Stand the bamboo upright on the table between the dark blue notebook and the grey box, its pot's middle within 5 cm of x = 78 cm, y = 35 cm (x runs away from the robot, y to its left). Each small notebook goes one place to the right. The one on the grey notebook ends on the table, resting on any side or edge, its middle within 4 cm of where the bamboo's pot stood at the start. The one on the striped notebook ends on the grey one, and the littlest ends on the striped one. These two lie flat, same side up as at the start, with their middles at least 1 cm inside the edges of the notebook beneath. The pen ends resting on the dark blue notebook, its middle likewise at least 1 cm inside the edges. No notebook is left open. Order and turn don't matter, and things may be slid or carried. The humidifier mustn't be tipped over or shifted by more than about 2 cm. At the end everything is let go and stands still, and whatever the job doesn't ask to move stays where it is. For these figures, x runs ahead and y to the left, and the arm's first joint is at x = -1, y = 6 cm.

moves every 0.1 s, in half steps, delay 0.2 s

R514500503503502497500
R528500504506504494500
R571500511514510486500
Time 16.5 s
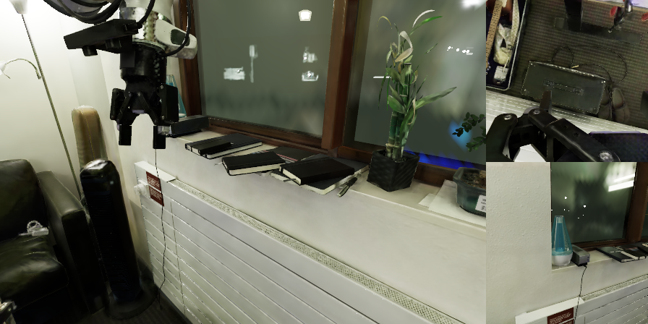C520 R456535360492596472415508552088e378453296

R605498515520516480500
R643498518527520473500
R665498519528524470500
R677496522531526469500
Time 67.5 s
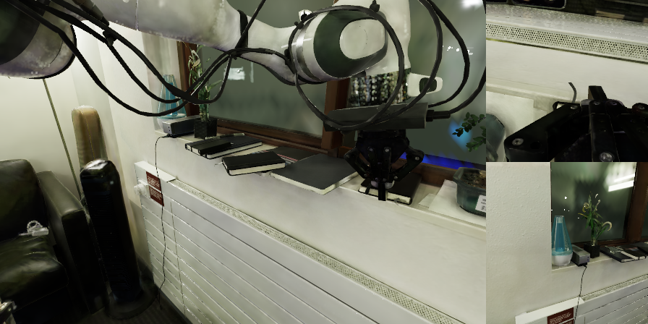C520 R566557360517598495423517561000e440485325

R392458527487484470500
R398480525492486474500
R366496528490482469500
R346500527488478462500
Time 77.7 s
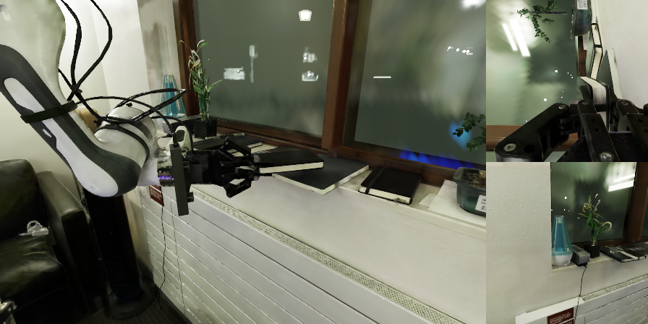C520 R519549376600500491500600500018e401460323

R549540511
R535544521
R527540525
R526528522
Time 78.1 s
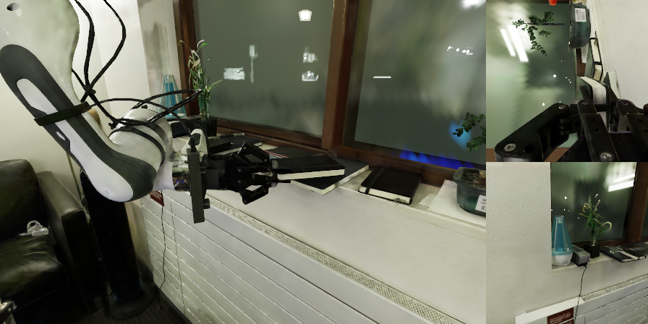C520 R525553372599501490499600500018e405461324

R526516522499496496490
R525508520499496496490
R523502519499496496490
R521502518499496496490
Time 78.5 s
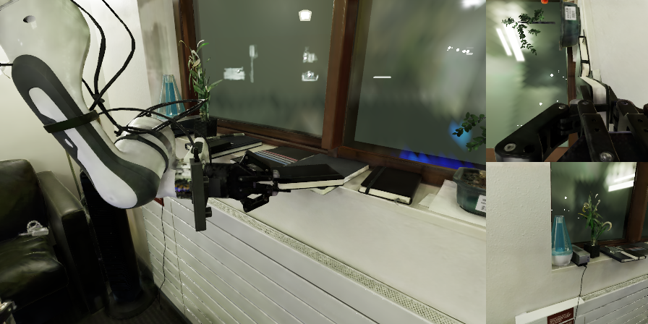C520 R526556373599502490498600500018e407462326

R521502518499496496490
R521502518499496496490
R520502516499496496490
R516502508
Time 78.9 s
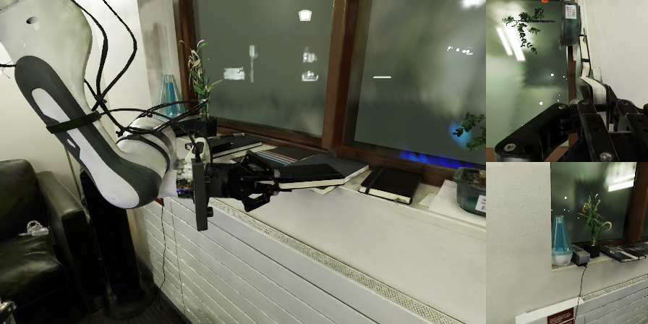C520 R526557374600501491498600500018e407463327

R510500502
R505500498
R499498496
R497498497
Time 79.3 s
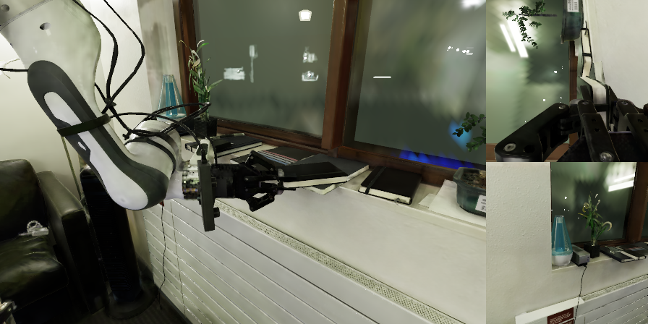C520 R528557376600500492500600500018e409464328

R497498497
R497498497
R497498497
R496498499
R496498499
R496498499
R496498499
R496498499
R496498499
R496498499
R496498499
R496498499
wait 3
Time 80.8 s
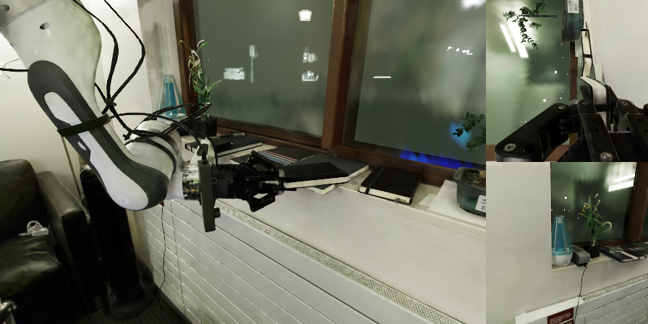C520 R528557375600500492500600500018e409464328

hold
hold
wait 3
R499502502500500500540
R499502502500500500540
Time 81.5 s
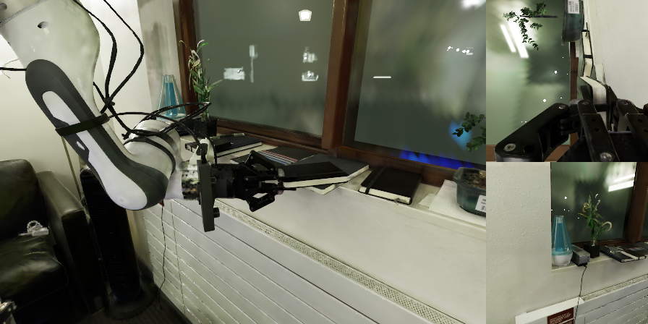C520 R528557375600500492500600500018e409464328

R490502503500500500540
R484502503500500500540
R460502505500500500540
R439502504500500500540
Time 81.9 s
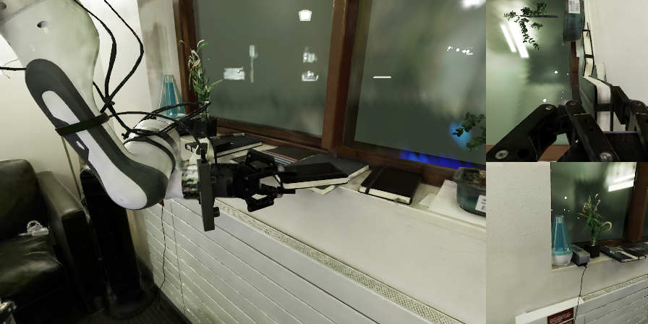C520 R528556375600500492500600500045e408463327

R420500505500502500534
R408496503500504500525
R412490509512512515516
R422484516521516529507
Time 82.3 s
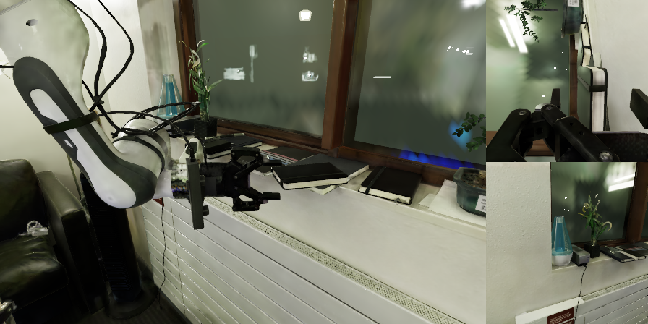C520 R519556378600500495500600500081e404462326

R437474528529520542500
R448470539534522553500
R456468546537522556500
R461470554537520556500
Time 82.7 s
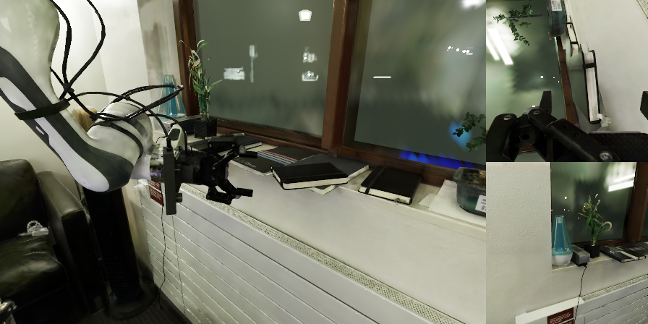C520 R509554382598518488483598514088e397458321

R462478559539520557500
R462484563538520559500
R464490566538520559500
R465490566538518559500
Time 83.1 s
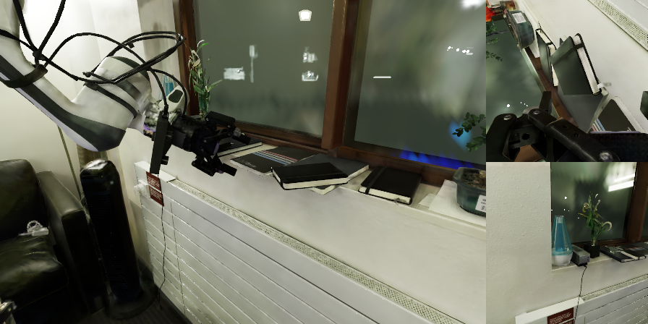C520 R502548390587547486460584536088e392455314

R464494570540520561500
R463496572541520562500
R457496589540518559500
R451496601537516556500
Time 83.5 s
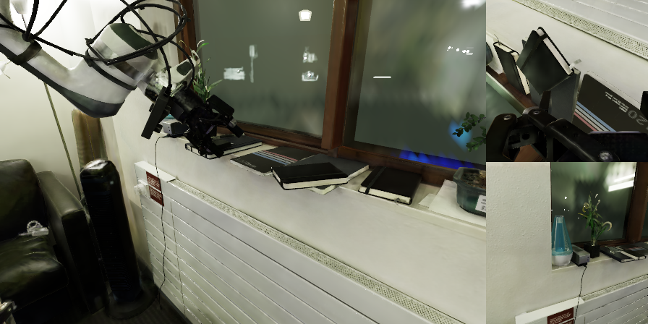C520 R495544399567573490443560556088e390455312

R437502626537516556500
R424512647537518558500
R420524650531516556500
R422530646527516554500
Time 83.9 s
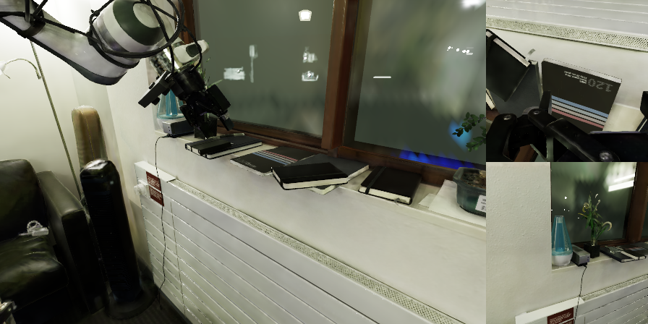C520 R486540413546589505436529571088e391455314

R440532619520512545500
R457530591512510536500
R474528559506506525500
R485524537500502517500
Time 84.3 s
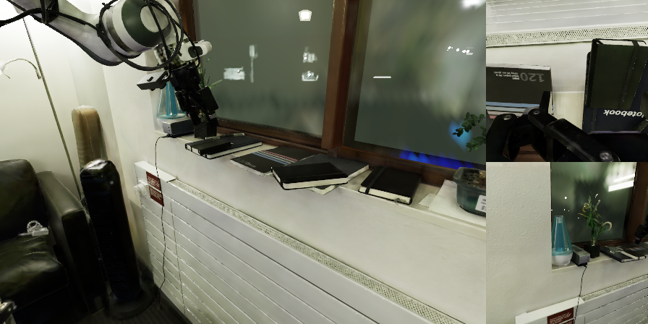C520 R476541430528595516438505578088e394457320

R489522524499502515500
R488522517498500512500
R488522515498500512500
R488524515496500511500
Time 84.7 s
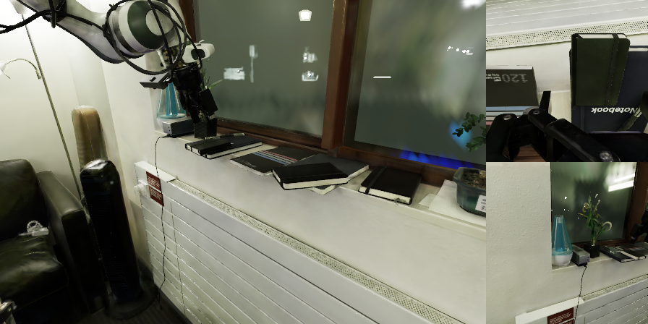C520 R475541433525595517438502579088e396458323

R491520514497500509500
R495514513498500506500
R499508508
hold
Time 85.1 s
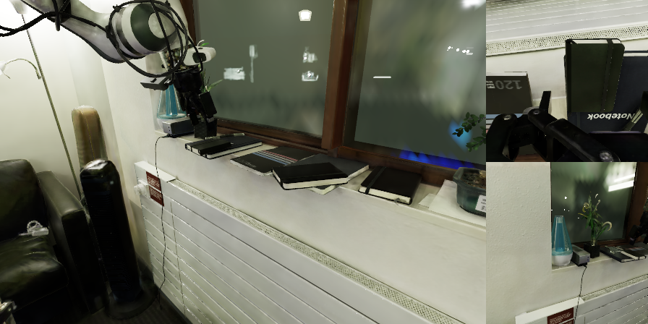C520 R474544435521596516438501579088e397459324

hold
R499496496
R499496496
R498498495
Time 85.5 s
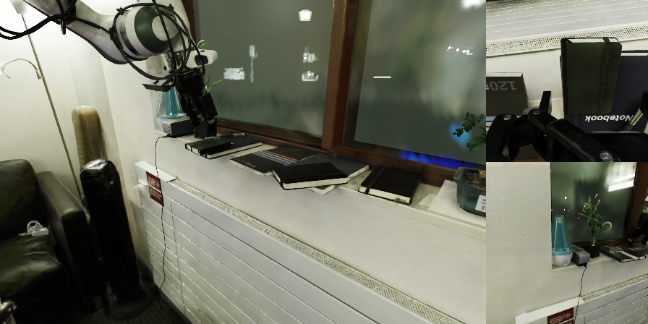C520 R474544436520597516438500579088e398459325

R498498495
R498498495
R498498495
R498498495
R498498495
R498498495
R498500495
R498500495
R499502496
R499502496
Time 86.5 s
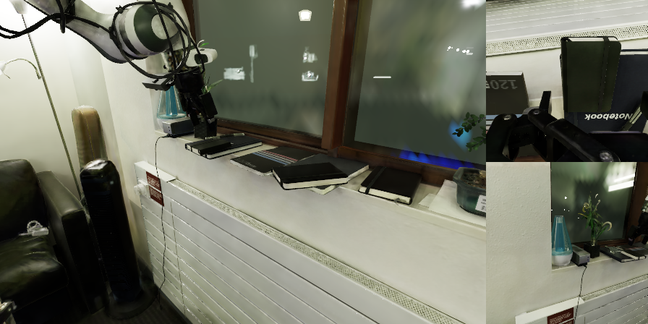C520 R474544435521597516438500579088e398459325

hold
hold
hold
hold
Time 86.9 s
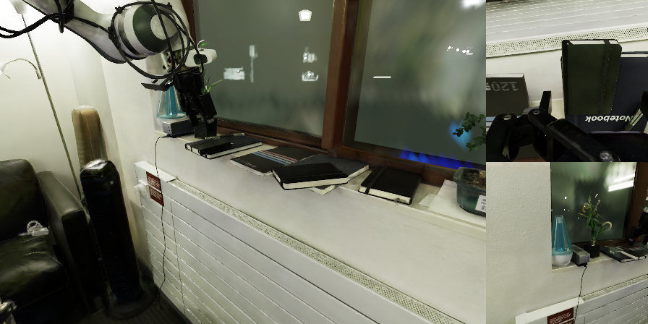C520 R474544435520597515438501579088e397459325

hold
R505506504
R507512505
R510528508
R517542512
R521556518
R526564522
R525562524
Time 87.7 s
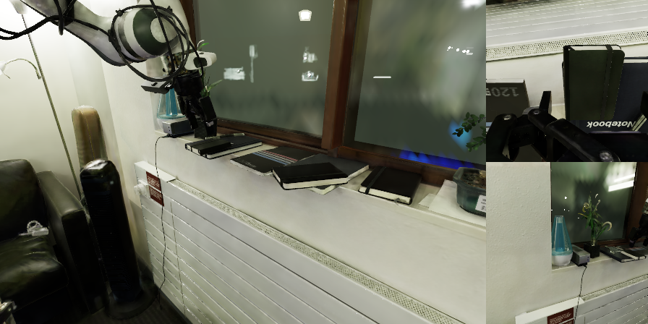C520 R474547434520597514438501579088e398460326

R523554523
R522538521
R519526518
R517516517
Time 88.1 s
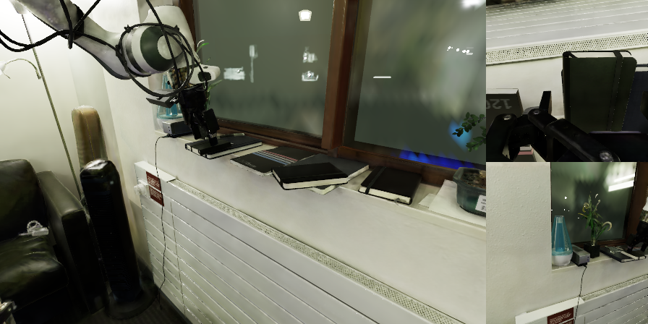C520 R475555435519597514438500579088e400461328

R516510514
R516508514
R516508514
R516508514
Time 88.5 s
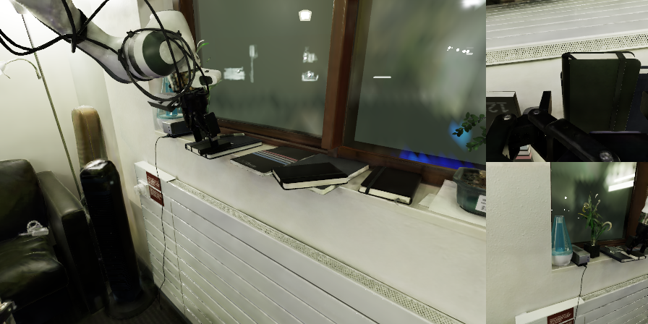C520 R475556436519597515438500579088e401462329

R516508514
R515508512
R512506509
R509502505
R507498505
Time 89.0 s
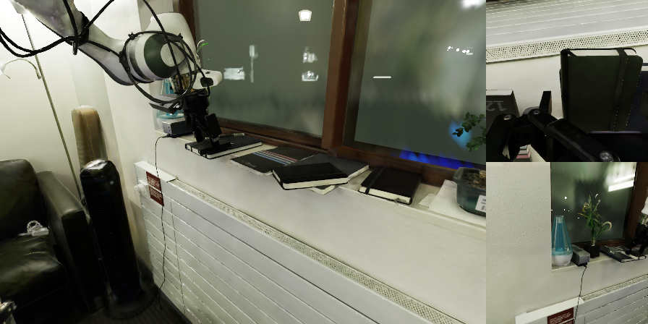C520 R476557437520597516438500579088e401462330

R503496503
R501496503
hold
hold
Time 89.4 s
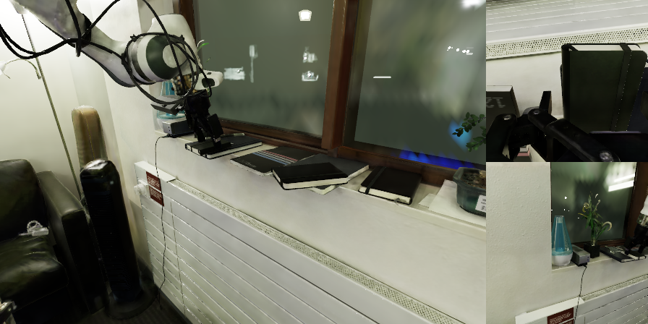C520 R477557438521596516438500578088e402462330

hold
hold
hold
hold
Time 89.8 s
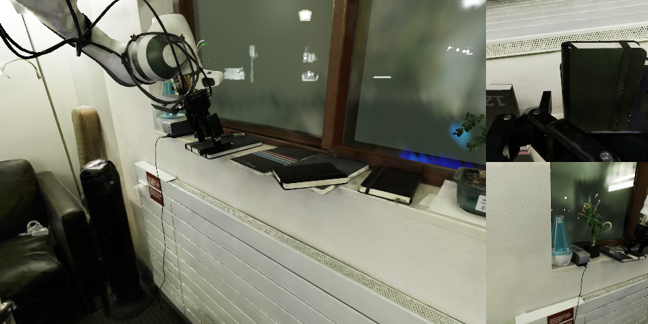C520 R477557438521596516438500579088e402462330

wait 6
R499500497499498502460
R499500497499498502460
R499500497499498502460
R500498500500498500460
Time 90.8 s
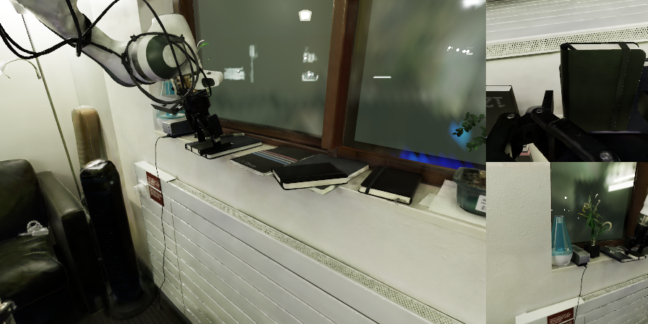C520 R477557438521597516438501579075e402462330

R500498500500498500460
R500498500500498500460
R500498500500498500460
hold
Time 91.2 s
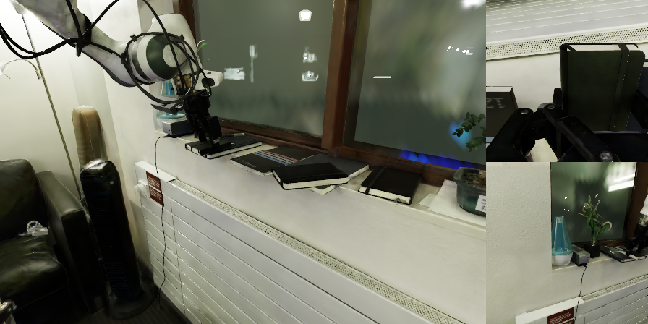C520 R477557437521597515438501579068e402462330

hold
hold
hold
hold
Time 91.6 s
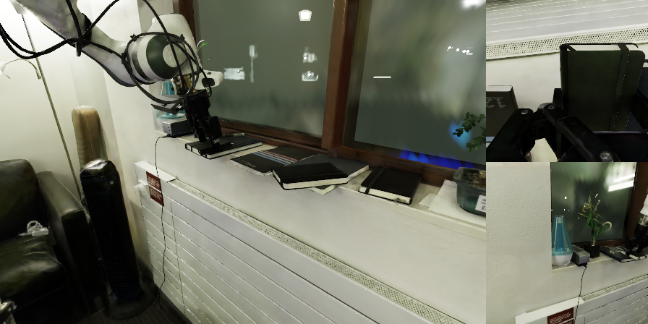C520 R477557437521597515438501578068e402462330

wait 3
R500492500
R500486500
R503468497
R508452495
R537454481
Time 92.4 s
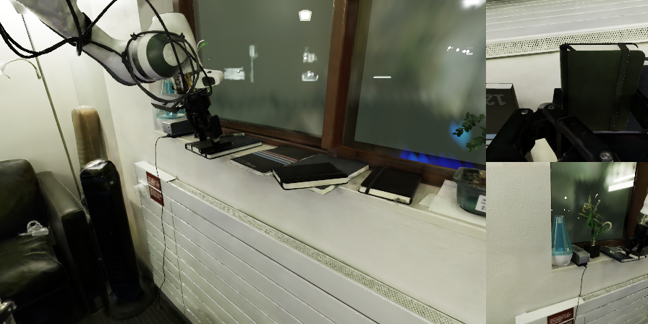C520 R478556438521597515438501578068e402462330

R563464467
R588480455
R606494449
R613502452
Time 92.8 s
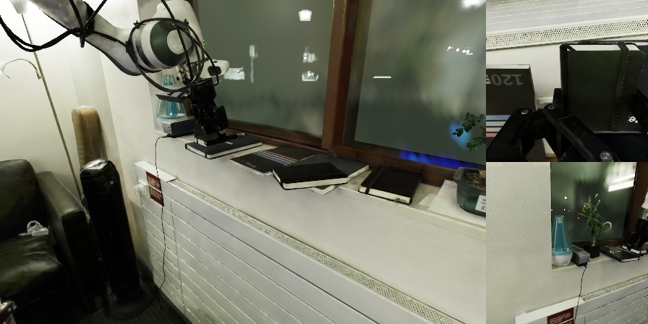C520 R485550434522596515437502578068e403462329

R616508457
R615510463
R617510466
R608508471
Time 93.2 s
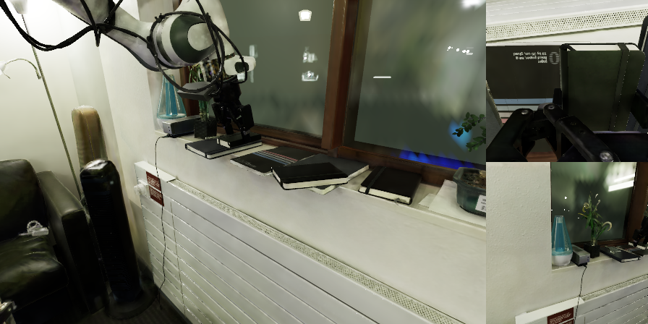C520 R503549424522597515438502578068e409464328

R601508475
R571522487
R545536499
R522542510
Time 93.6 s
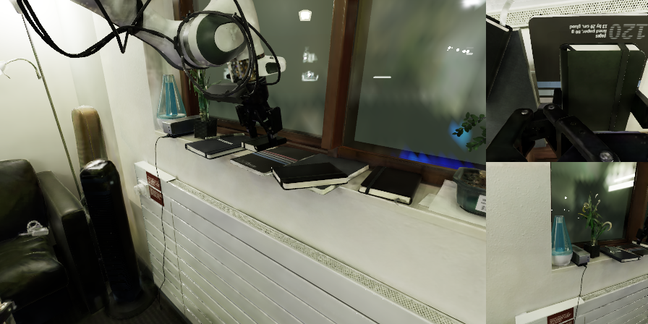C520 R518550417521597515438502578068e415467330

R510542514
R507534515
R507528515
R507520515507500498490
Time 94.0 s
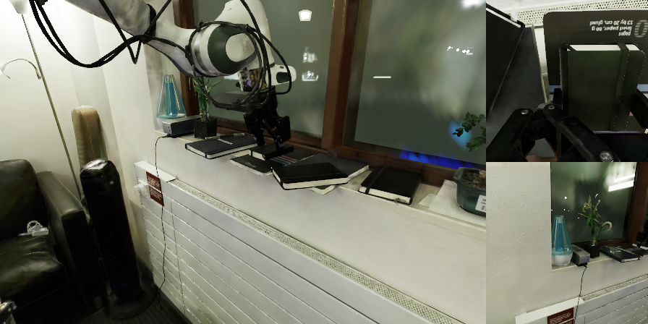C520 R520556417519597513438502578068e418470331

R507516515507502498490
R506512513505502498490
R507508511506502496490
R507506511506502496490
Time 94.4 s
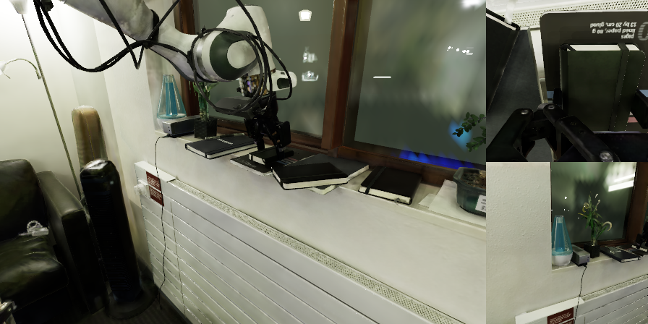C520 R520558417519597513438501578068e419471332

R507506511506502496490
R505506510505502498490
R504508508
R501506504
